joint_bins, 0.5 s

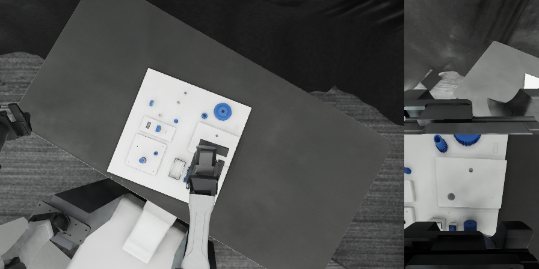R joints 22 118 90 -52 2 12, 357 -103 34, 16 3 -99, 16 -99 0, 48. L joints 36 73 71 -41 0 2, 274 451 221, 60 44 -67, 57 -82 -3, 74. Camera 442 -57 1194, 4 2 -100, 47 -88 0

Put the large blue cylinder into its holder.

128 127 127 128 128 128 166 128 128 128 128 128 128 255
